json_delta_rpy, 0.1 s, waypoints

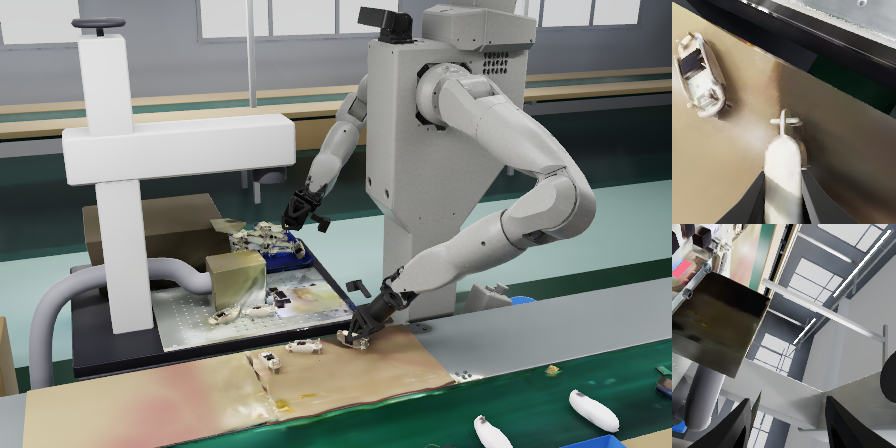R 341 -172 172, 59 80 -5, -32 30 90, 45. L 306 245 5, 50 -39 -77, -80 -54 -26, 20. Camera 898 1690 870, -33 -88 -34, -94 35 0

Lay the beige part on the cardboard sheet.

{"right": {"position": {"x": -0.1, "y": -0.3, "z": -0.1}, "rotation": {"roll": -0.1, "pitch": 0.0, "yaw": -0.4}, "grip": 0.52}, "left": {"position": {"x": 0.5, "y": -0.7, "z": -10.2}, "rotation": {"roll": 0.0, "pitch": 0.0, "yaw": -0.2}, "grip": 0.16}}
